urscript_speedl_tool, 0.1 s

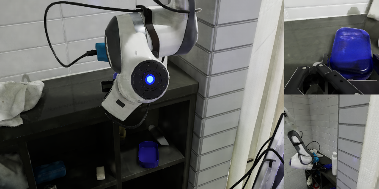R -50 424 772, -19 49 85, 97 -1 22, 75. Camera 738, 0 51 86, 100 0 0

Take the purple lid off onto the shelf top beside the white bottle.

speedl(in_tool([-0.007, 0.000, 0.003, 0.00, 0.00, 0.00]), a=5)
rq_move(153)
